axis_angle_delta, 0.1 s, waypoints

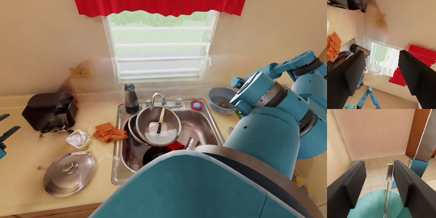R -54 -651 212, -59 78 -19, 80 60 -1, 36. L 639 23 351, 47 -87 -17, 30 -2 95, 45. Base. Head -50 45. Camera 40 -46 765, 44 -55 -71, -76 -65 3

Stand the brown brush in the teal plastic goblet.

right position: 2.3 -2.5 1.6; rotation: -0.03 -1.00 -0.02 0.2; gripper: 3.6
left position: 0.0 0.0 0.0; rotation: -0.32 0.79 0.53 0.3; gripper: 4.5
base: 0.0 0.0 0.0
head: 0.3 0.0
